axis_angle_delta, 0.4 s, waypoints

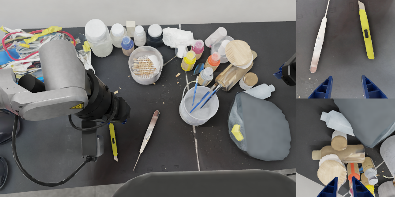R 362 -303 205, 11 14 -98, -67 74 3, 17. L 272 94 112, -12 -22 -97, 6 97 -22, 36. Camera 141 14 885, 23 -1 -97, -3 -100 0

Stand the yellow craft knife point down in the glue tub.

right position: 0.0 0.0 0.0; gripper: 1.7
left position: -0.1 2.1 -6.9; rotation: 0.62 0.62 0.48 18.5; gripper: 3.6
